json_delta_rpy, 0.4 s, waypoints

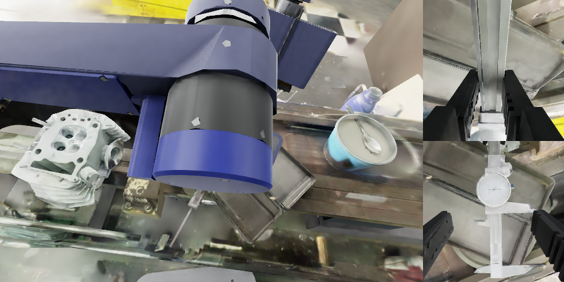R 581 -122 202, -31 23 -92, 54 84 3, 56. L 494 -62 142, 18 -10 -98, 53 85 1, 14. Base. Head -6 60. Camera 330 -9 491, 50 -10 -86, -9 -99 7

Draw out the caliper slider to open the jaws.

{"right": {"position": {"x": 43.4, "y": -30.8, "z": -12.0}, "rotation": {"roll": -3.0, "pitch": -4.4, "yaw": 9.7}, "grip": 0.82}, "left": {"position": {"x": 29.8, "y": 28.2, "z": 6.0}, "rotation": {"roll": -0.6, "pitch": 0.2, "yaw": 16.0}, "grip": 0.00}, "head": {"pan": 0.1, "tilt": 0.0}}
